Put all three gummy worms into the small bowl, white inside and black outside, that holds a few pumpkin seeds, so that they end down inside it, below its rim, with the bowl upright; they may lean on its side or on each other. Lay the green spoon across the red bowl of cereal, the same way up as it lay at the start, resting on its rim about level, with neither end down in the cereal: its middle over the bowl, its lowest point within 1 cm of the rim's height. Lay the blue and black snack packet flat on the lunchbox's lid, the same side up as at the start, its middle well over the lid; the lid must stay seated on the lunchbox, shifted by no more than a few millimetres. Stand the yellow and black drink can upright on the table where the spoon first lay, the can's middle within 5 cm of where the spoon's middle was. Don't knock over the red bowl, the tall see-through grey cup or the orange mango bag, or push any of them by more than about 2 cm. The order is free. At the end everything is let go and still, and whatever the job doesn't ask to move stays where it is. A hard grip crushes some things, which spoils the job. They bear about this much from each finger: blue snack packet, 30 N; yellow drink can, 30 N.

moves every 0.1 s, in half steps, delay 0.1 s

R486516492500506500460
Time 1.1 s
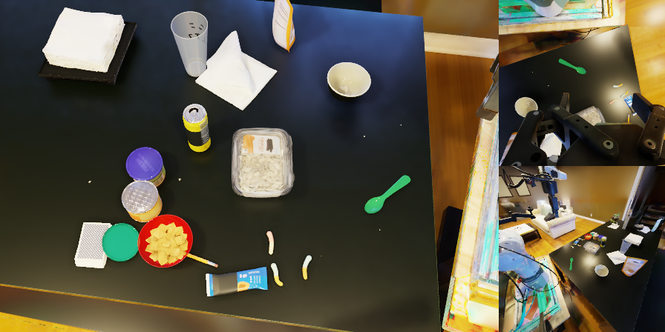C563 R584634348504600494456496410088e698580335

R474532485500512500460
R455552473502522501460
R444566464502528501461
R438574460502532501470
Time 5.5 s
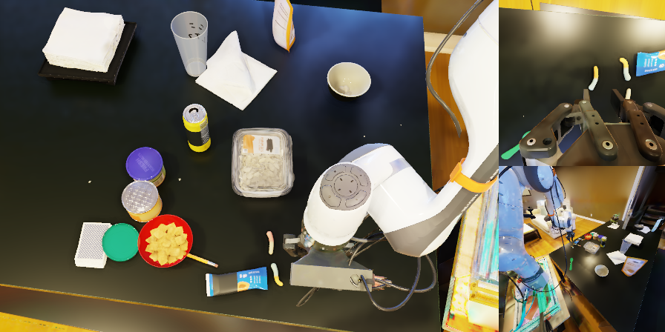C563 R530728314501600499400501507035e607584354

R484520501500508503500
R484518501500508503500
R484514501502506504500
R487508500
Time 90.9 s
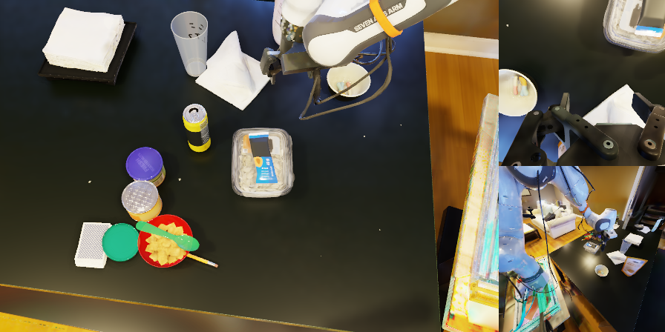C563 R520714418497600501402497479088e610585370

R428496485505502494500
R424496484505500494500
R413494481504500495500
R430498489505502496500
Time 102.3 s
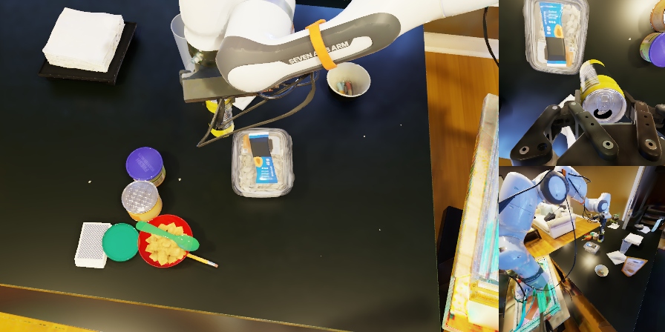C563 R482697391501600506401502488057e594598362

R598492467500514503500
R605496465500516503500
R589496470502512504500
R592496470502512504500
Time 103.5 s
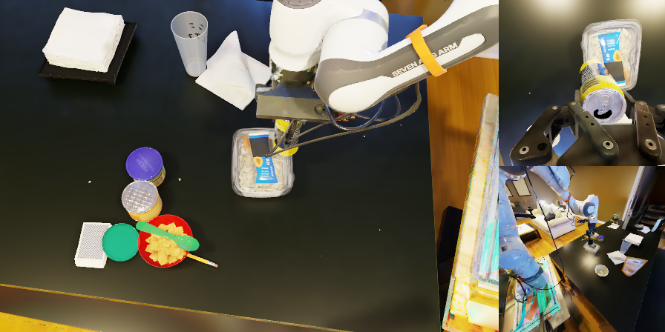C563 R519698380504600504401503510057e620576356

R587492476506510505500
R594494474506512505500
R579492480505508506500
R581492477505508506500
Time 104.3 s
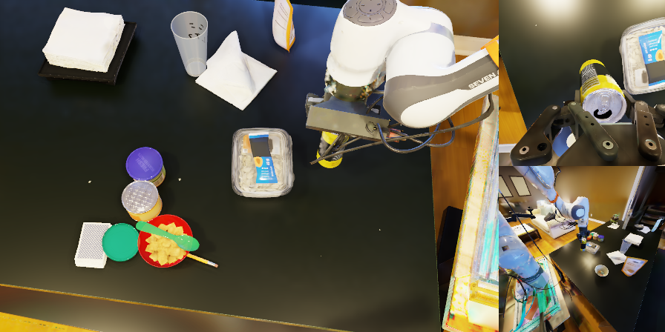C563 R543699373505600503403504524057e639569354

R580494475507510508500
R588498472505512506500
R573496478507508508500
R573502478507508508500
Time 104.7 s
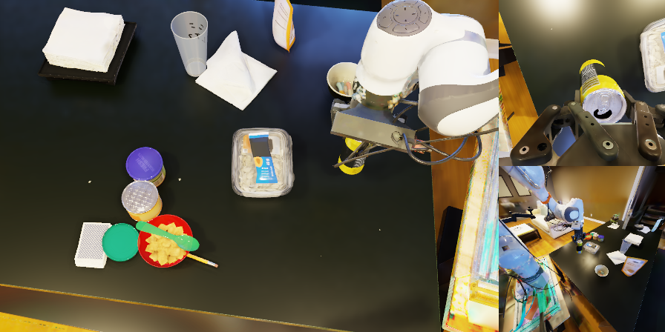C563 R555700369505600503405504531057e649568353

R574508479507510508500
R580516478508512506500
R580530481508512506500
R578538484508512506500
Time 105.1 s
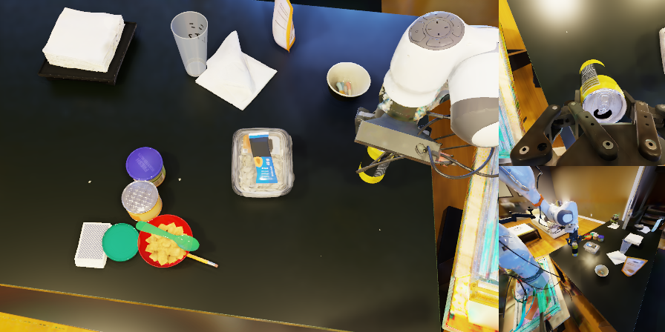C563 R567703365506600503407505538057e658567352

R556532493507508508500
R544542496507508508500
R530548500507508508500
R519542502508506506500
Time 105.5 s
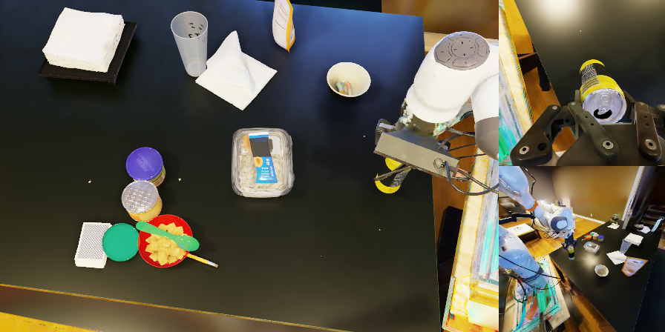C563 R577710362506600502410504544057e662567351

R508546503506506505500
R499546504508504503500
R492546507508502503500
R491536505506500502500
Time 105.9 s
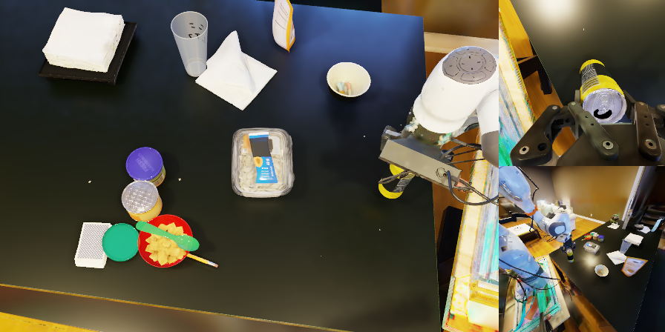C563 R580716362504600503412502548057e659567351

R488532506
R486528505
R485524506505496504500
R485524503505496504500
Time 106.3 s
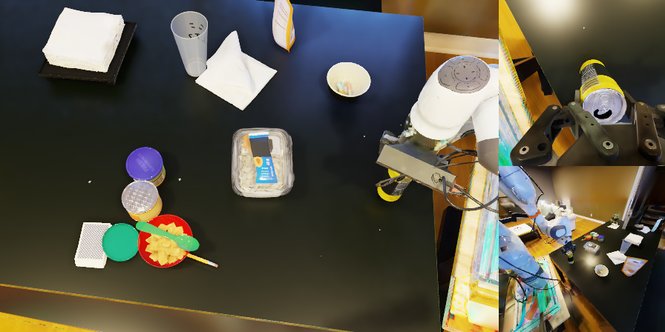C563 R581721362505600503413503549057e653567352

R485518503505496504500
R485518503505496504500
R485518503505496504500
R485516503503496502500
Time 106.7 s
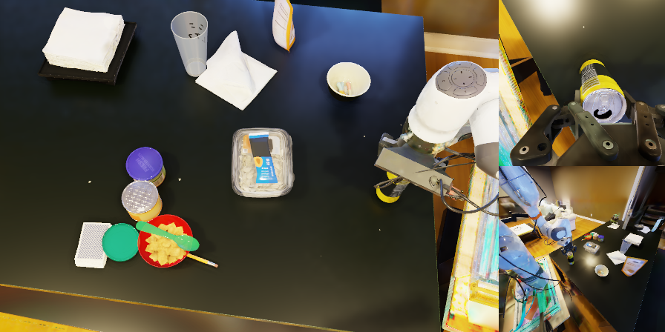C563 R581723362505600504413502550057e649568352

R486512502503496502500
R484508501503496502500
R482502501504494505500
R480500503504494505500
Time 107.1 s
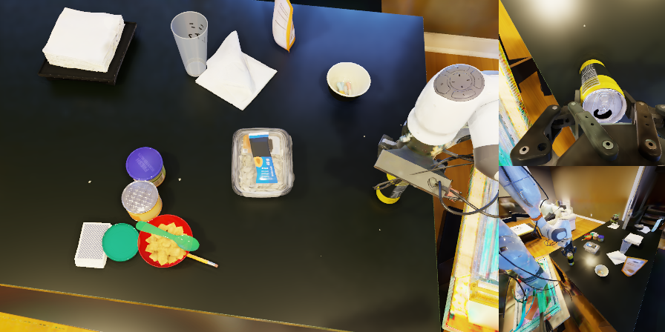C563 R582725362505600504413503550057e647568352

R480500503504494505500
R483500502503496502500
R486500502
R489500501
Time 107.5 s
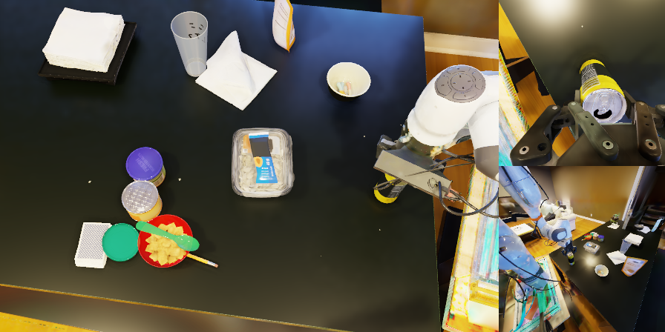C563 R580725362504600505413501549057e646568352

R492500501
R494502501
hold
hold
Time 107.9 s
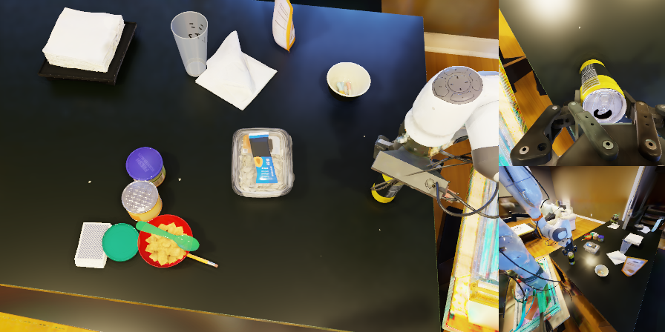C563 R579725362504600506412500548057e645568352

hold
hold
hold
hold
R503498500500500500530
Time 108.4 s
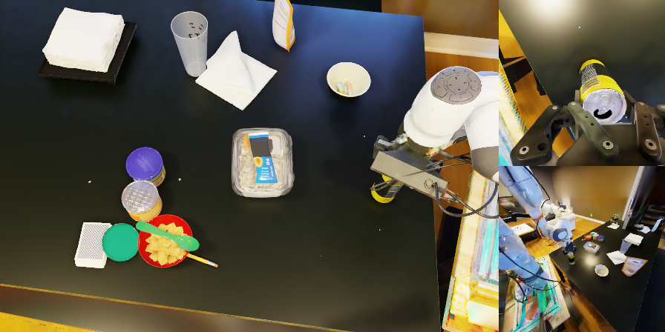C563 R579725362504600506412501548057e645568352

R503498500500500500530
R503498500500500500527
R503498500500500500518
R503472500500500500510
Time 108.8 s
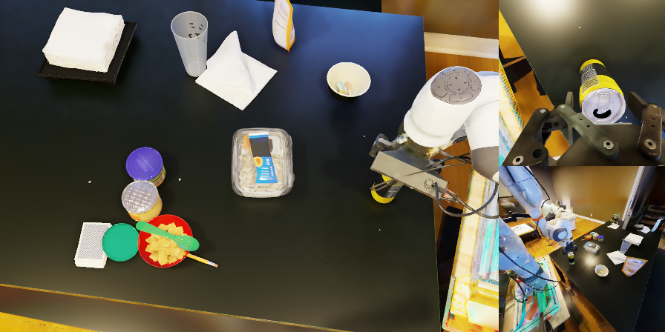C563 R579725362504600506412501548082e645568352

R503446500
R503412500
R504384498
R505390494
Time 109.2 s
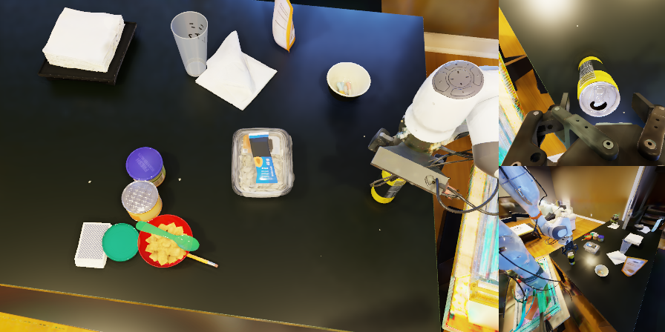C563 R578720363504600507413500549088e651568351

R507404488
R511438486496494502500
R512466484494494501500
R515486484494494498500
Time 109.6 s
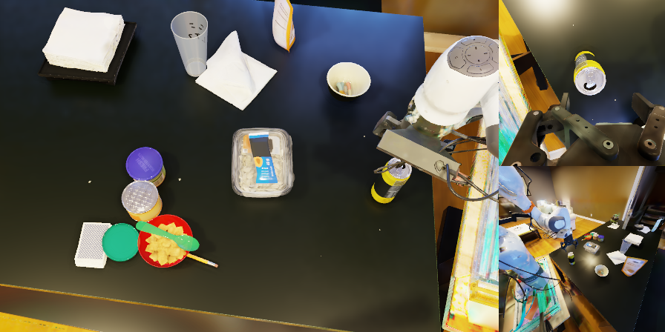C563 R577707364502600509413498550088e666568349

R515498484492496497500
R515500484492496497500
R515500484492496497500
R513500487494496498500
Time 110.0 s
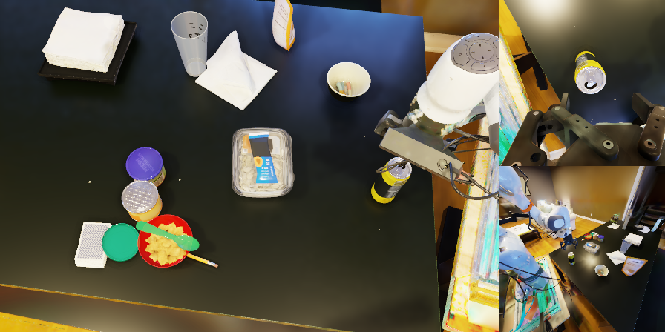C563 R578707364502600508413498549088e669568349

R509498492
R505496496
hold
hold
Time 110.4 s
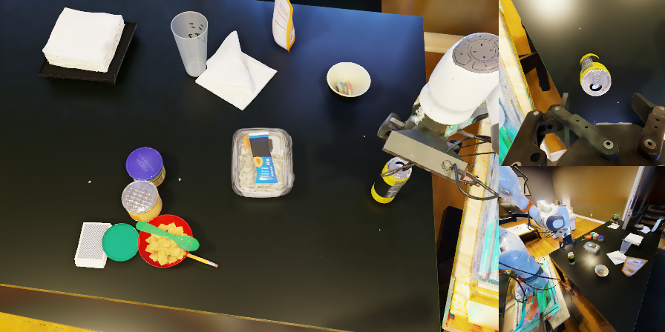C563 R579707362503600506412500548088e670568349

hold
hold
hold
hold
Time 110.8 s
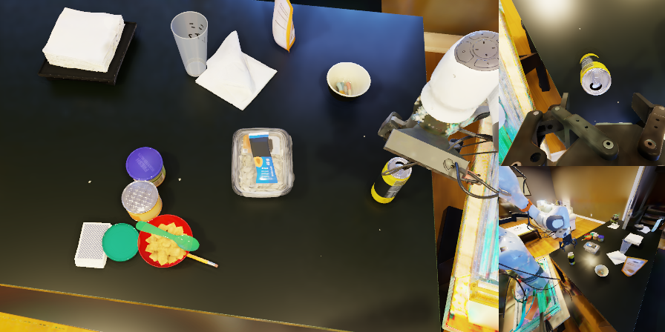C563 R579706362503600505412500548088e671568349

hold
hold
hold
hold
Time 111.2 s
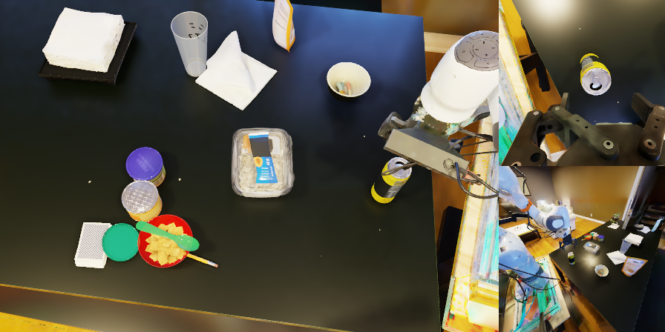C563 R579706362503600505412500548088e671568349

hold
hold
hold
hold
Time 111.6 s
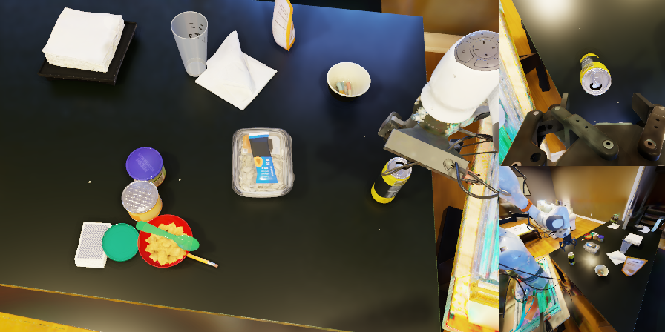C563 R579706362503600505412500548088e671568349

hold
hold
hold
hold
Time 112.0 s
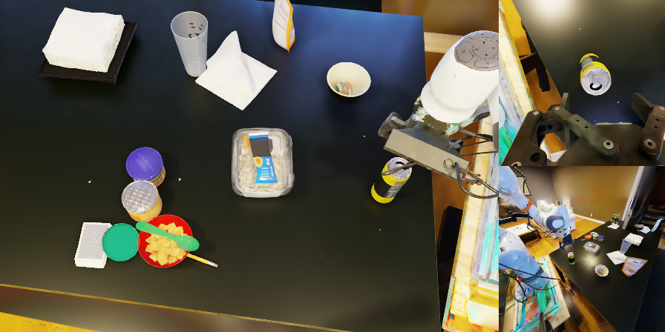C563 R579706362503600505412500548088e671568349

done
